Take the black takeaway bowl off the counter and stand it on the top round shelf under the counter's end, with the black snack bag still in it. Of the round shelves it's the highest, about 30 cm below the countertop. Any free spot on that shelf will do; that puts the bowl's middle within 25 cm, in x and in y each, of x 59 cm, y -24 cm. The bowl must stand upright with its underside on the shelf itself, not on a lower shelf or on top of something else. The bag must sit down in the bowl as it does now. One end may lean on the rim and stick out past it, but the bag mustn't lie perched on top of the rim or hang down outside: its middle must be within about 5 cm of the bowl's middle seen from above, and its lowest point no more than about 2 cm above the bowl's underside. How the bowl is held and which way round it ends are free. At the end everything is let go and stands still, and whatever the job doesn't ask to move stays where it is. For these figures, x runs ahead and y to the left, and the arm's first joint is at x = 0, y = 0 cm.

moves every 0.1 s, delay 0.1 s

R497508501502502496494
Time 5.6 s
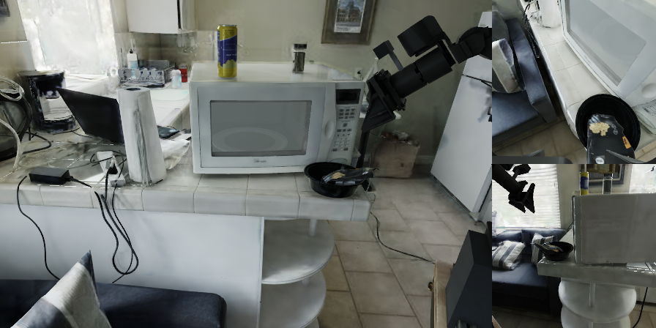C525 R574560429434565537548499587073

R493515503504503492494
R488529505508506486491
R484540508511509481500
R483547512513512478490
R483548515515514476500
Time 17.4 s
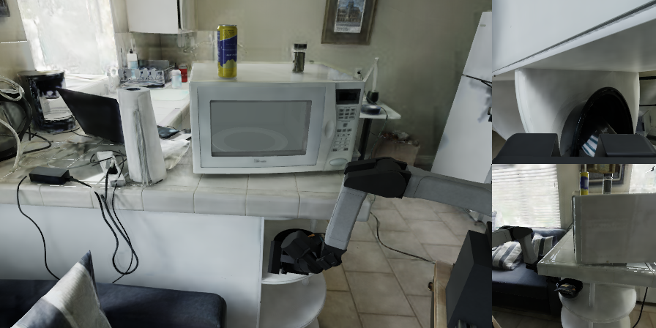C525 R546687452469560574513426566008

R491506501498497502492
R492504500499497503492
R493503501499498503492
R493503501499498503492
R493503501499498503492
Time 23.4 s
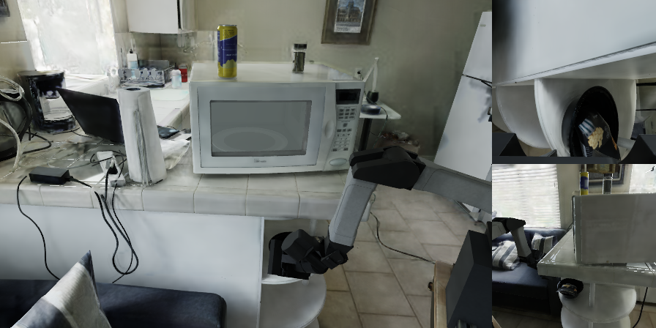C525 R544677441466561572512427567043

hold
hold
hold
hold
hold
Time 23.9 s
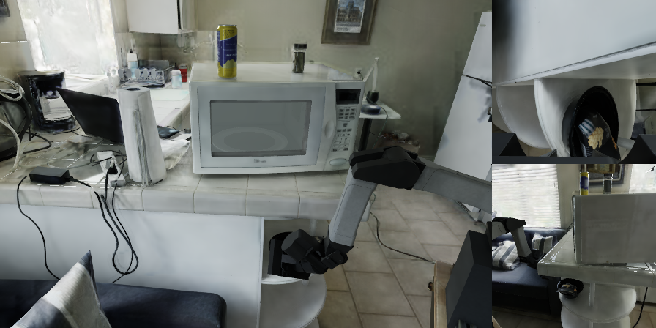C525 R544677441466561572512427567043

hold
hold
hold
hold
hold
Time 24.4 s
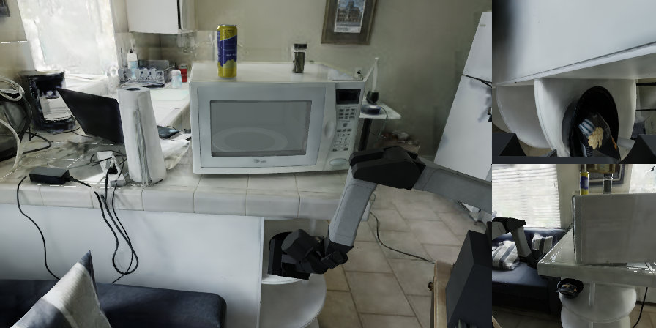C525 R544677441466561572512427567043

done
